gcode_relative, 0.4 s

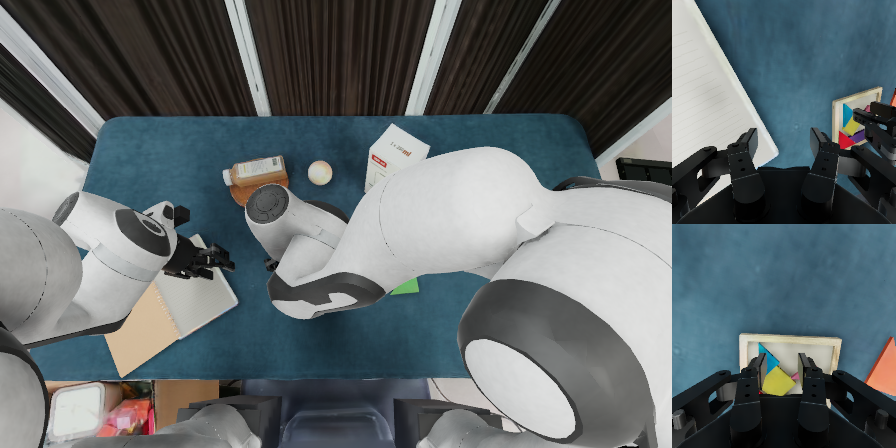R 372 99 42, 2 -6 -100, 41 -91 6, 33. L 342 276 75, -1 -44 -90, 21 -88 43, 54. Camera 123 11 856, 40 0 -92, 2 -100 0

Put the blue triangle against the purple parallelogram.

T1 G91 G1 X-0.4 Y2.2 Z-2.9 A0.5 B0.6 C-1.0 S32.7
T2 G91 G1 X0.0 Y0.0 Z0.0 A0.0 B0.0 C0.0 S54.0
